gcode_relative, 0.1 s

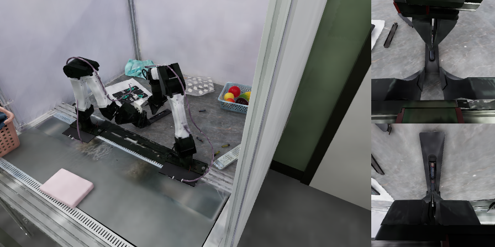R 238 8 52, 9 2 -100, -37 -93 -5, 0. L 178 31 19, 87 -33 -38, -36 -93 0, 44. Camera -712 -644 902, 70 33 -64, 43 -90 0

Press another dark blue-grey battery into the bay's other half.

T1 G91 G1 X0.0 Y0.0 Z0.0 A0.1 B-0.2 C0.0 S0.0
T2 G91 G1 X0.0 Y0.0 Z0.0 A0.0 B0.0 C0.0 S0.0
